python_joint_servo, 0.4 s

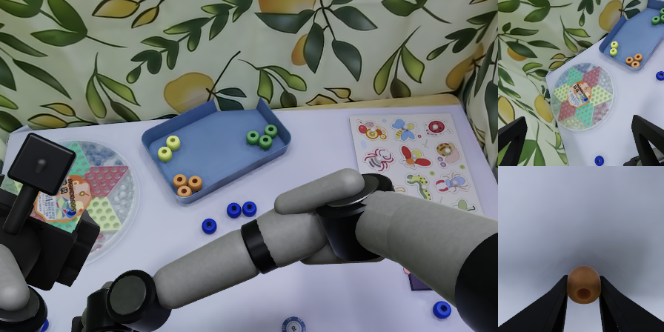R joints -47 -15 -99 -84 -39 13 -74, 201 231 17, 0 0 -100, 1 100 0, 26. L joints -145 106 -126 -141 74 44 9, 282 239 368, 80 -2 -59, -34 -83 -43, 89. Camera 12 48 827, 53 -7 -85, -13 -99 0
right.servo_j([-0.820, -0.264, -1.733, -1.459, -0.677, 0.220, -1.295])
right.gripper.move(0.026)
left.servo_j([-2.534, 1.842, -2.198, -2.461, 1.288, 0.776, 0.159])
left.gripper.move(0.089)

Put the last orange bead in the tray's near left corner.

right.servo_j([-0.923, -0.200, -1.655, -1.609, -0.637, 0.244, -1.355])
right.gripper.move(0.000)
